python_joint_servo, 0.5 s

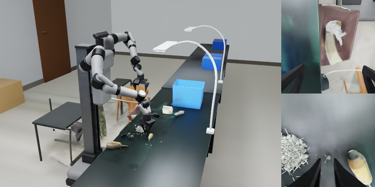R joints -40 47 -56 -94 -4 54 -55, 444 -253 22, -1 1 -100, 91 -41 -1, 19. L joints -81 77 -104 -138 9 48 -42, 238 202 146, -1 0 -100, -100 0 1, 89. Camera 909 -1657 833, -32 88 -34, 94 34 0
right.servo_j([-0.700, 0.827, -0.977, -1.649, -0.067, 0.950, -0.966])
right.gripper.move(0.019)
left.servo_j([-1.422, 1.338, -1.816, -2.407, 0.160, 0.838, -0.730])
left.gripper.move(0.089)

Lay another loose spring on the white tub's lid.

right.servo_j([-0.681, 0.808, -0.971, -1.621, -0.081, 0.934, -0.953])
right.gripper.move(0.016)
